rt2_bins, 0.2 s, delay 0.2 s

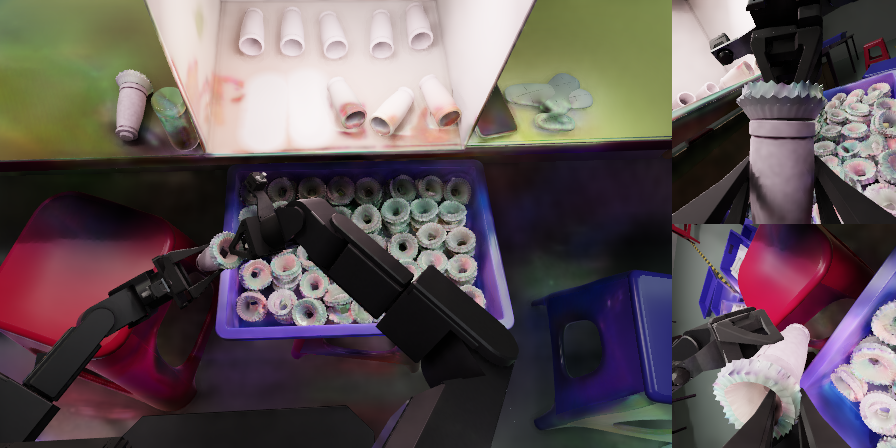R 432 -42 -33, 0 74 -67, 41 -61 -68, 17. L 426 6 -64, 45 -89 12, -79 -45 -41, 46. Camera 107 -176 750, 42 -5 -91, -5 -100 3

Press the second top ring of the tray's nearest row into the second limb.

0 127 128 128 129 128 128 181 128 128 128 128 128 128 252
